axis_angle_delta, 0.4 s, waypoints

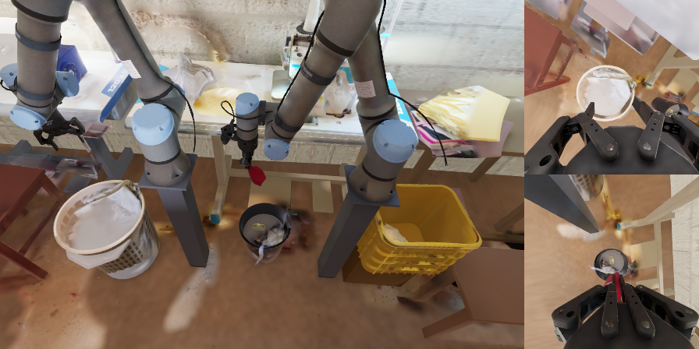R 132 88 676, 2 1 -100, 98 -19 2, 8. L 105 768 744, 3 -4 -100, 51 -86 5, 87. Camera -619 -2 1512, 65 3 -76, 7 -100 3

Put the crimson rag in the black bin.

right position: -0.5 -4.5 -16.7; rotation: -0.63 -0.03 0.78 0.9; gripper: 0.0
left position: 12.8 -6.2 8.1; rotation: -0.38 -0.49 -0.79 8.8; gripper: 8.0
